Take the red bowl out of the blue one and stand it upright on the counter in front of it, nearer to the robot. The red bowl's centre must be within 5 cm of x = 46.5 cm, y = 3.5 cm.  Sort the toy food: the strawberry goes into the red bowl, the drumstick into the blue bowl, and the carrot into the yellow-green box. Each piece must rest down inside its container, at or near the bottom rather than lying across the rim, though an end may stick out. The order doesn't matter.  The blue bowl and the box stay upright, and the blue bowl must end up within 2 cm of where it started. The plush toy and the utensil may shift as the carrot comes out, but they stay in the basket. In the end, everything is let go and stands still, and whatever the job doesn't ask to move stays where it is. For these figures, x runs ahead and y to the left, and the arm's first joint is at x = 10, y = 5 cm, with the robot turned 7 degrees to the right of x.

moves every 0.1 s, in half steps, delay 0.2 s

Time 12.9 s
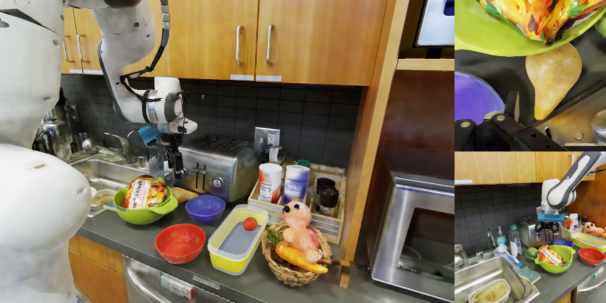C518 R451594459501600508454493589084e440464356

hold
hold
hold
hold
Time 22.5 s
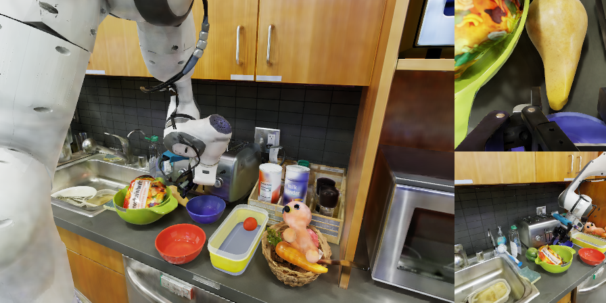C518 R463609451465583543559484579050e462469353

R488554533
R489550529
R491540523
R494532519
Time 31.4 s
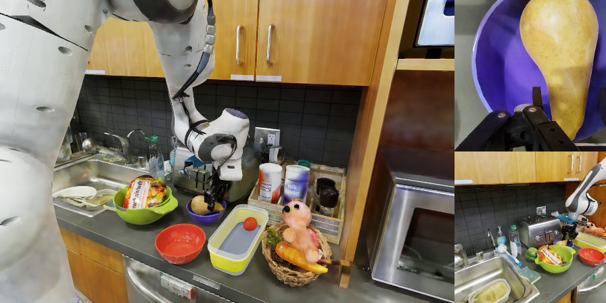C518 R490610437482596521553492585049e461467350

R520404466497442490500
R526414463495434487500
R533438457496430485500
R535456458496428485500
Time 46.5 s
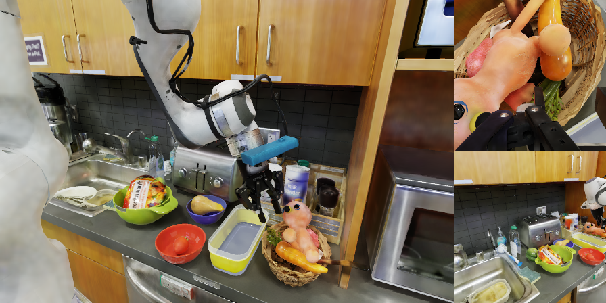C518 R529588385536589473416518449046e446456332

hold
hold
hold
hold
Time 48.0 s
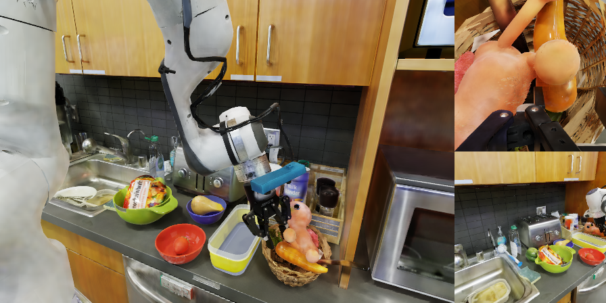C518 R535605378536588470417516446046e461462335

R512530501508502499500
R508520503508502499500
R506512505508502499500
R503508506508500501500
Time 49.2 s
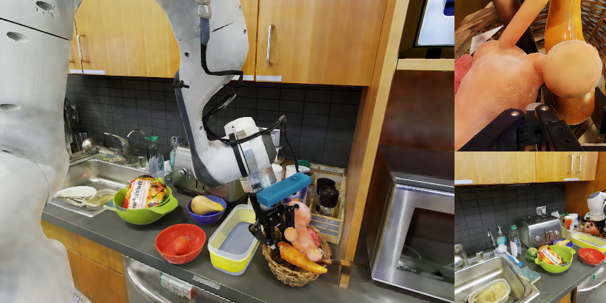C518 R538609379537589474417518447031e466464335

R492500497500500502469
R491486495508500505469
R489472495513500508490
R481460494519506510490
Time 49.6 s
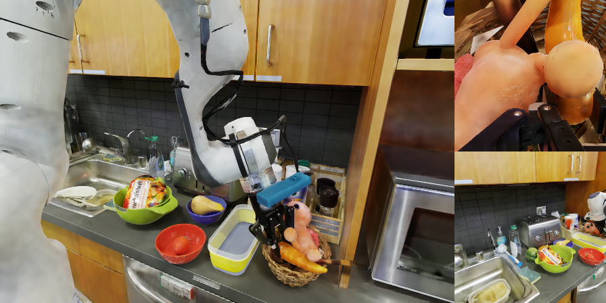C518 R538609379537589474417519447031e465464335

R475448493519510512490
R465440492521518510490
R456436493523524511490
R446430494523528513490
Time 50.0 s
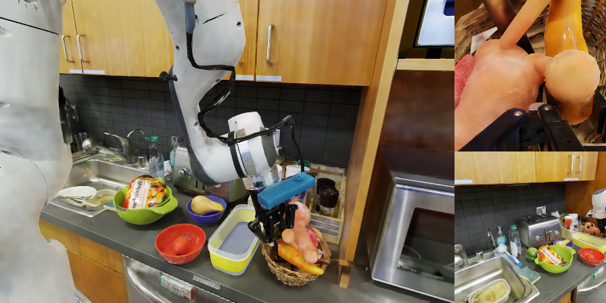C518 R535606379530594483413519455030e461461332

R442426494521530514490
R433422503520536516490
R428420512522542519490
R429440542518550518490
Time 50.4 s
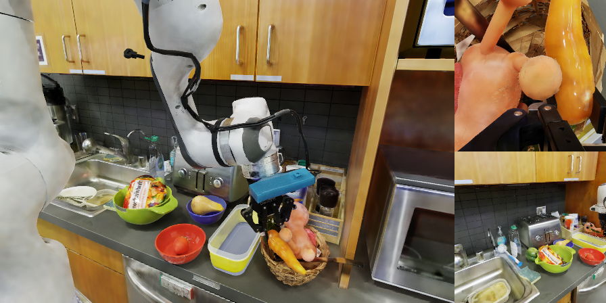C518 R528598380519598491405517475030e450457330

R431462575514554518490
R434486605512558517490
R440502626512560519490
R452510621512554519490
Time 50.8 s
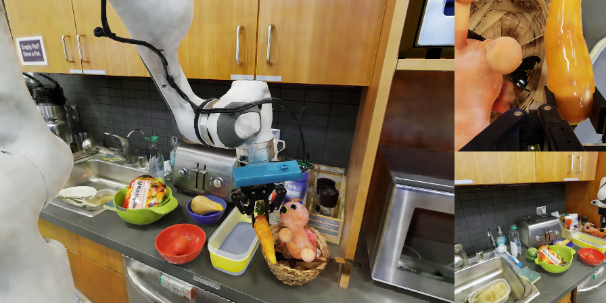C518 R520592387512599497401512503030e442455330

R464514611510546519490
R474512588508534519490
R478510568504526517490
R482504552502518514490
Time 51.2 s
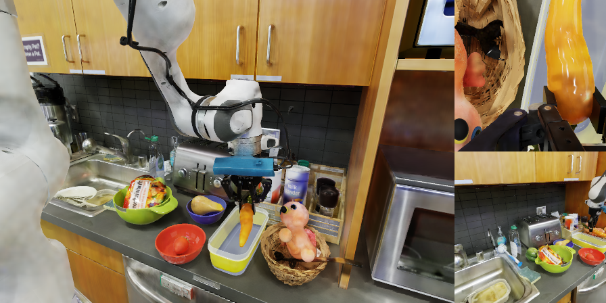C518 R514594402507600502405506530030e446456333

R483500542501512512490
R484496532501506510490
R485494527499504510490
R486494521499502510490
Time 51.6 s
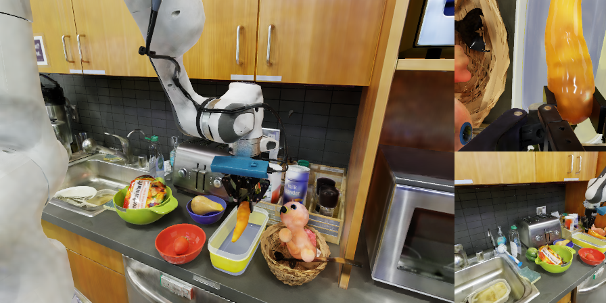C518 R514595405505600503407503536030e449457334

R486494521499500510490
R484494520499500508490
R484494518499500508490
R486494517499498506490
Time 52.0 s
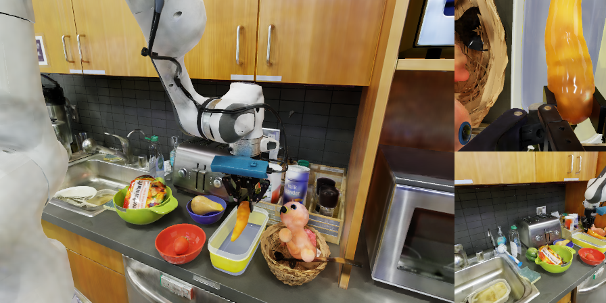C518 R513595406503600503407502537030e450458334

R493496511
R497498506
hold
hold
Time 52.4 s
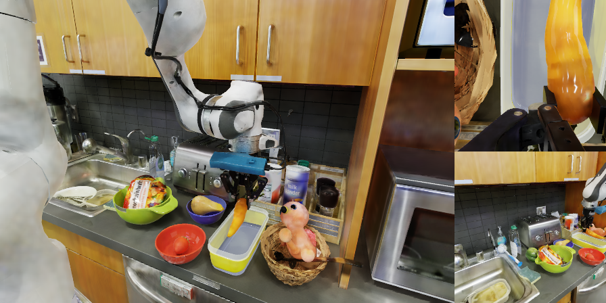C518 R512594408501600503407500537030e450458335

hold
R502500496
R502500496
R502500496
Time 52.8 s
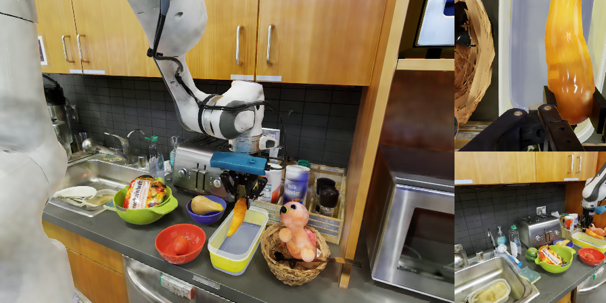C518 R512595408501600503407500536030e450458335

R502500496
R502500496
R502498496
R502500496
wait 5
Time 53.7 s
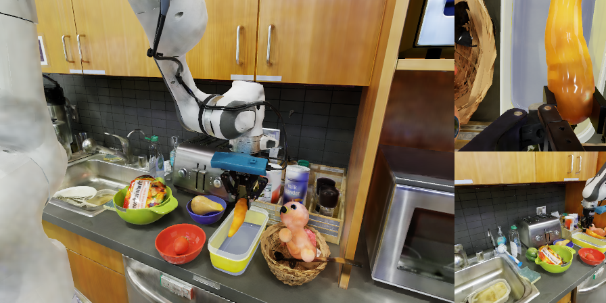C518 R512595408501600502407500536030e451458335

R500518498
R502536498502498500490
R504564496502496498490
R506586499504494496490
R506594501502496496490
R502594504
R499578510
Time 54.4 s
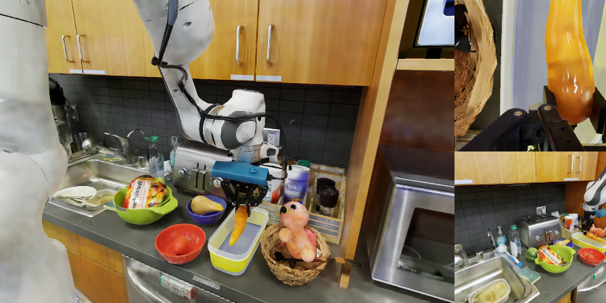C518 R513603406501600504406500534030e456460336

R498562514
R500544516
R502532516
R504520517
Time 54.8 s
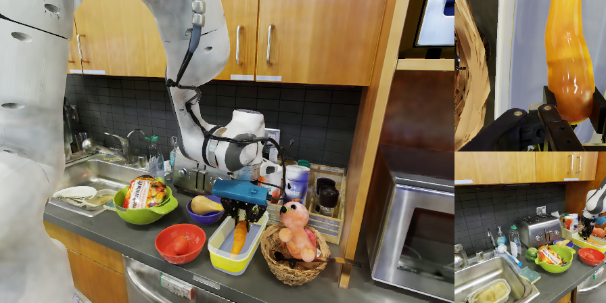C518 R512613405500600504406499533030e463464339

R504512517
R504508515
R504506515
R503506512502502498518
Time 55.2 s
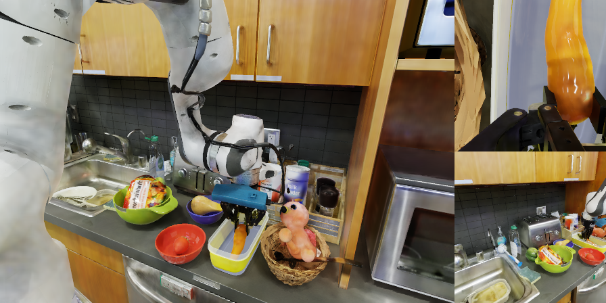C518 R512615406501600504406499533030e465465340

R501506508502502500518
R502482502500500500518
R502458500500500500511
R500414498
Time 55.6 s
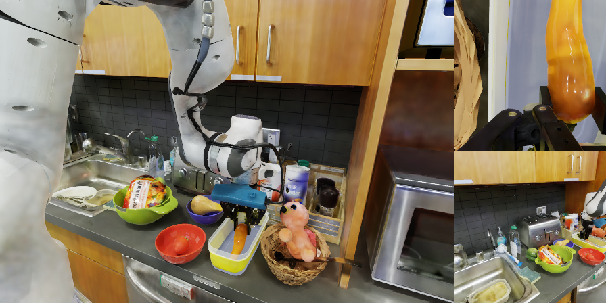C518 R513615408502600505406500534047e465465340

R495376493
R482338478
R470316462
R444320440496496502505
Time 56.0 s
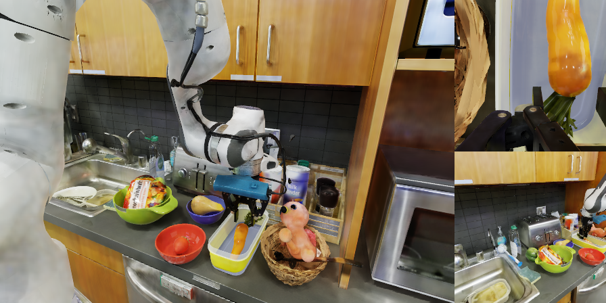C518 R514604410502600506407500536048e458462337

R422332421496496500505
R413364412496496500513
R411392412496496500510
R424424425498496500520
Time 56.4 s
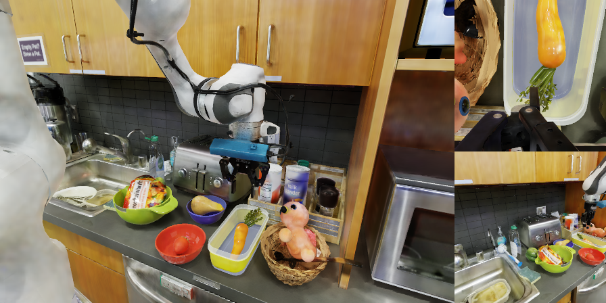C518 R508578404502600505407500536059e434455329

R436448439500496502512
R451468452502496504522
R460480463502496504513
R469490474501496506511
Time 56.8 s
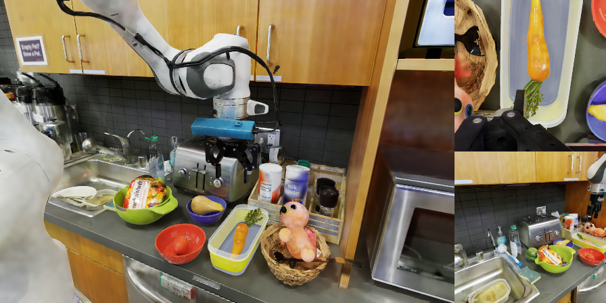C518 R502569397504600504407502536079e419454324

R472494481501494506500
R473498485501494506500
R475498487501496506500
R475498487501496506500
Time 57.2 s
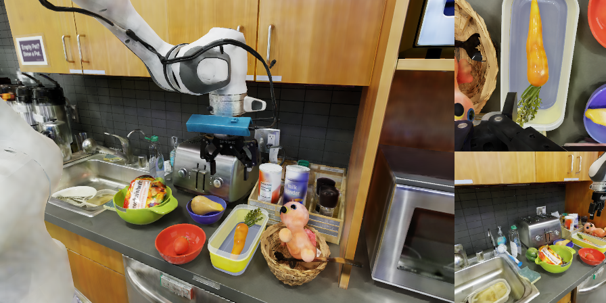C518 R502568396504600503407503536086e416454322

R475498487503496506500
R479498490502496504500
R487496491
R493498493
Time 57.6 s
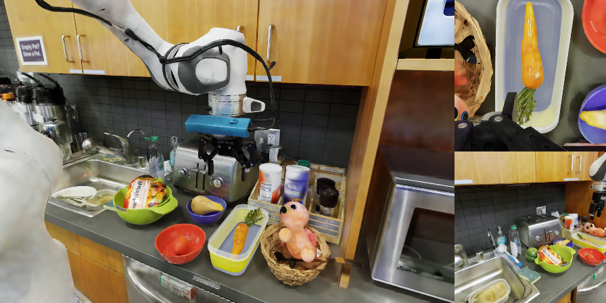C518 R499568395502600504406500535086e415455322

hold
hold
hold
R502502504
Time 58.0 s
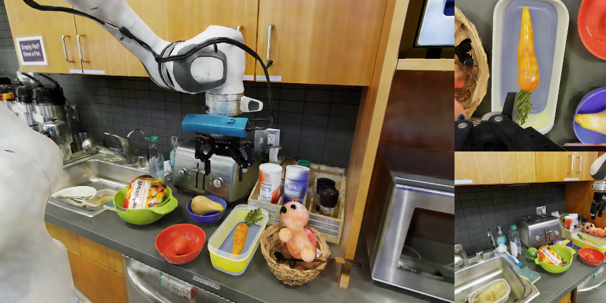C518 R498568394502600504406500534086e412455321

R504502504
R504502504
R504502504
R504502504
R504502504
R504502504
R504502502
R504500502
R506500503
R504498502
R504498502
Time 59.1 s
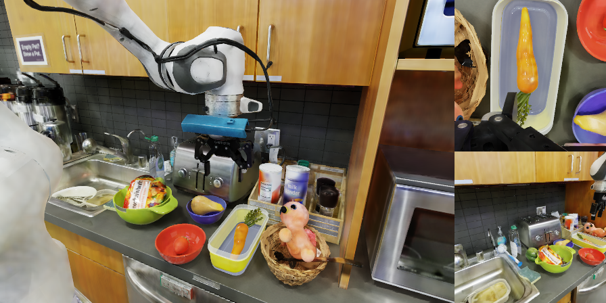C518 R498568394501600504406500534086e413455321

hold
hold
hold
hold
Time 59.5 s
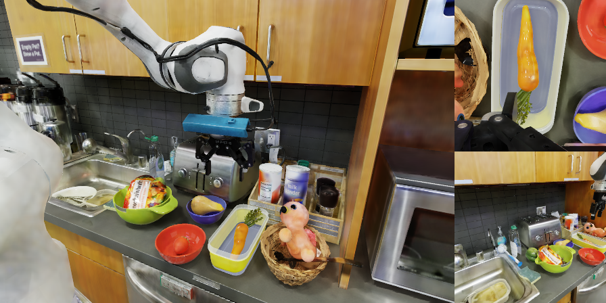C518 R499568395501600504406500534086e413455322

hold
hold
hold
hold
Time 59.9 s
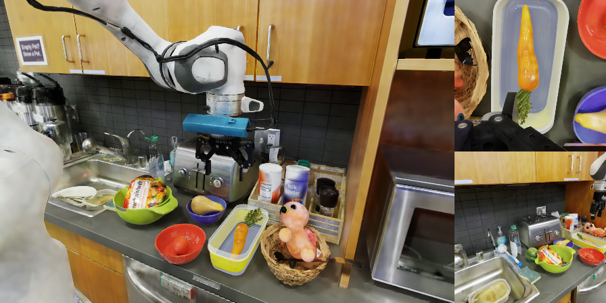C518 R499568395501600504406500534086e413455322

hold
hold
hold
hold
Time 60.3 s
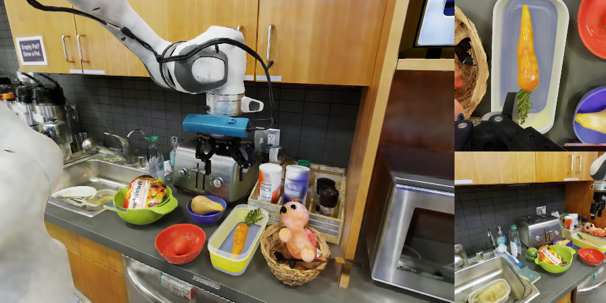C518 R499568395501600504406500534086e413455322

hold
hold
hold
hold
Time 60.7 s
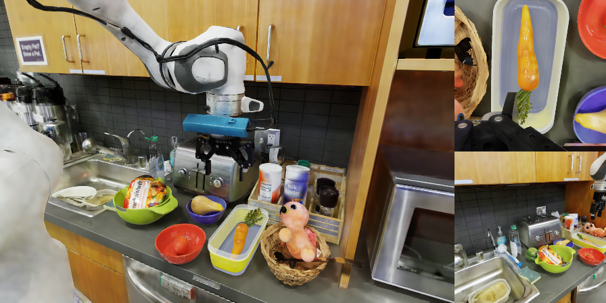C518 R499568395501600504406500534086e413455322

done
